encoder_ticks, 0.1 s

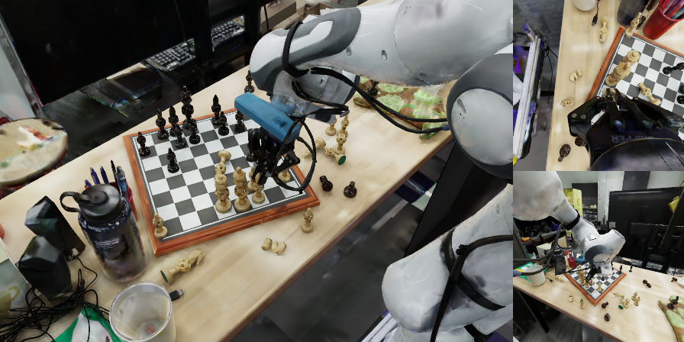R joints -28 -11 15 -143 36 122 53, 431 -1 93, 1 47 -88, 100 1 2, 15. Camera -16 432 798, 49 -46 -74, -69 -73 0
1731,1921,2218,416,2458,3438,2647,15

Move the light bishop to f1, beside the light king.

1731,1918,2217,413,2458,3438,2647,30
